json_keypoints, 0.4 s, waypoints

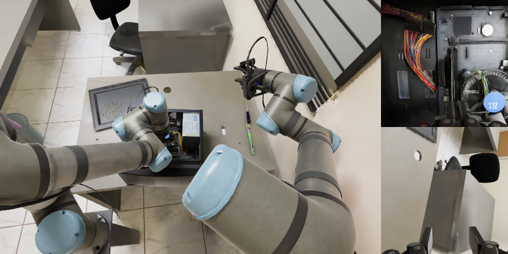R 504 -321 389, 77 33 -55, 51 20 84, 46. L 343 13 136, 0 0 -100, 99 -14 0, 8. Camera -60 -14 980, 48 -12 -87, -13 -99 6
{"right": {"points": [411.3, -360.6, 455.0, 486.7, -327.6, 361.7, 520.5, -314.8, 416.9]}, "left": {"points": [342.8, 12.8, 256.0, 356.3, 10.7, 136.0, 328.7, 14.4, 136.0]}}

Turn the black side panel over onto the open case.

{"right": {"points": [501.5, -347.2, 467.8, 551.7, -306.6, 361.4, 598.2, -297.6, 407.3]}, "left": {"points": [370.5, 26.9, 375.1, 377.0, 23.3, 254.5, 349.0, 25.5, 256.2]}}
